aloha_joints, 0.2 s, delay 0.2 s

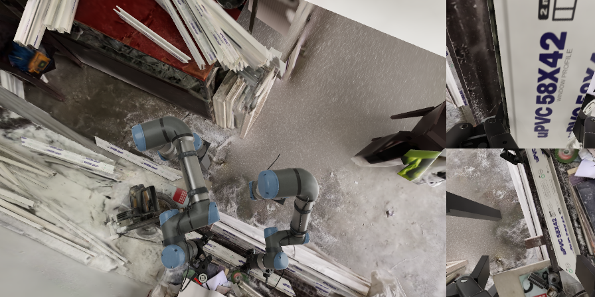R joints -45 -93 -78 -90 106 -29, 434 30 416, -8 29 -95, 96 -25 -16, 86. L joints -58 -88 -139 -31 52 -56, 494 263 131, 47 -43 -77, 85 0 53, 60. Camera 194 2 1518, -18 -9 -98, -45 89 0
[-1.020, -1.528, -2.424, -0.537, 0.910, -0.985, 0.69, -0.793, -1.621, -1.368, -1.565, 1.847, -0.512, 0.99]

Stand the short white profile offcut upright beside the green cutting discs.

[-0.642, -1.538, -2.583, -0.376, 0.535, -0.533, 0.23, -0.820, -1.953, -1.166, -1.476, 2.083, -0.622, 0.99]
